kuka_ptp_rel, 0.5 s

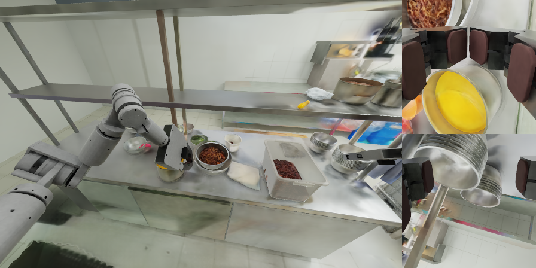R joints 127 -44 83 99 24 -91 11, 595 -864 229, 62 -37 -69, 26 93 -26, 101. L joints 5 82 132 88 -58 -111 -139, 567 64 220, 45 -26 -86, -85 15 -50, 14. Torso joints 351. Base. Camera 54 -1 769, 82 1 -58, 0 -100 -1

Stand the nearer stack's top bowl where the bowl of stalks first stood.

R: PTP_REL {A1 6.12, A2 -2.60, A3 -0.18, A4 -19.93, A5 2.84, A6 16.36, A7 -8.95}
L: GRIP(13.9)
SET_base({forward -0.1, left 0.0, turn_left 0.05})
